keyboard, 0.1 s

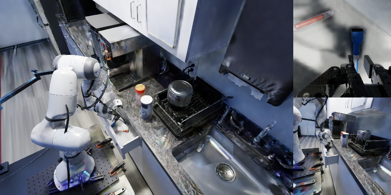R -273 1084 801, 1 100 -1, -92 1 39, 24. Camera 1127, 0 71 70, 100 0 0

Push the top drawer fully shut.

> r19 e4
